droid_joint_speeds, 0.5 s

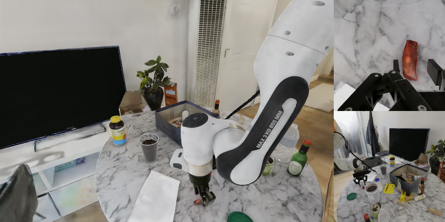R joints 25 36 3 -122 -16 152 -27, 461 251 28, -6 -12 -99, -93 37 1, 46. Camera 264 596 583, 65 -61 -46, -69 -72 -2

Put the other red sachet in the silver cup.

[0.00, 0.05, -0.01, 0.02, 0.00, 0.03, 0.01, 0.48]
